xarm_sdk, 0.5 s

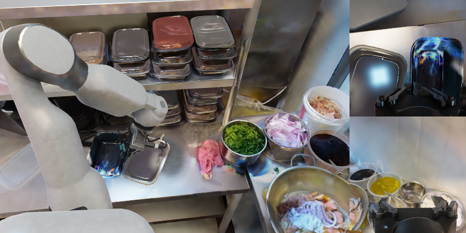R 662 -319 302, 79 21 -58, 28 -96 2, 88. L 135 481 87, -35 18 -92, -82 42 40, 7. Camera 106 -73 922, 25 60 -76, 92 -39 0
right.set_servo_cartesian([661.8, -319.3, 302.3, 177.5, -54.7, 18.2])
right.set_gripper_position(850)
left.set_servo_cartesian([135.0, 480.9, 86.6, 156.6, 0.2, -117.0])
left.set_gripper_position(66)

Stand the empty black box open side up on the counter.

left.set_servo_cartesian([105.8, 489.5, 56.3, 157.1, 0.1, -110.6])
left.set_gripper_position(0)
